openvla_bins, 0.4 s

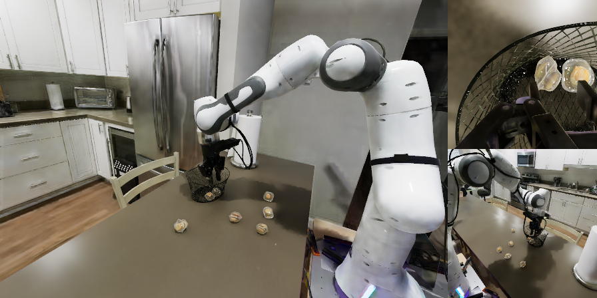R -40 135 815, 12 96 23, -68 25 -69, 41. Camera 483, 7 -94 -33

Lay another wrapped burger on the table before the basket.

129 134 130 128 128 128 118
